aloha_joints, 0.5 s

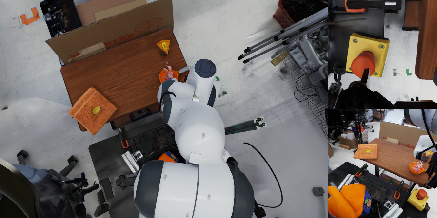R joints 6 4 -35 -149 4 151 53, 371 -212 101, -3 2 -100, 100 7 -3, 87. Camera 186 -17 1154, 16 -6 -99, -33 -94 0
[0.097, 0.068, -0.616, -2.604, 0.064, 2.627, 0.922, 0.99]

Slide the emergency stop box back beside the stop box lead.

[0.029, -0.072, -0.661, -2.806, -0.163, 2.756, 1.245, 0.98]
